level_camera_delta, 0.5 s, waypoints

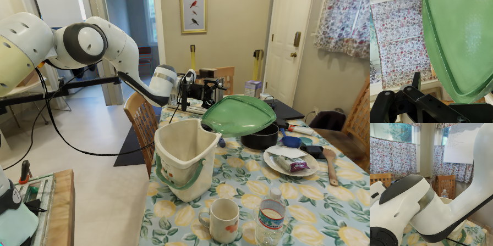R 163 311 858, 90 15 -42, -7 98 20, 84. Camera 598, -2 44 90, 100 5 0

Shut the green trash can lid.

R457433468540521475501
